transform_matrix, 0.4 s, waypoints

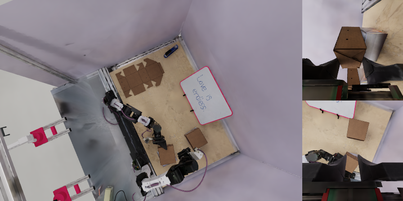R 338 -283 333, 62 17 -77, 26 -97 0, 39. L 219 -230 116, -28 -96 -8, 1 8 -100, 75. Camera 236 43 1490, 4 8 -100, 89 -45 0
right matrix: 0.743 0.262 0.616 0.338 0.201 -0.965 0.168 -0.283 0.638 -0.001 -0.770 0.333; gripper: 0.039
left matrix: -0.961 0.009 -0.278 0.219 0.277 0.076 -0.958 -0.230 0.013 -0.997 -0.075 0.116; gripper: 0.075

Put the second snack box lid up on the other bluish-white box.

right gripper: 0.040
left matrix: -0.963 -0.005 -0.270 0.222 0.269 0.057 -0.961 -0.230 0.020 -0.998 -0.053 0.114; gripper: 0.089
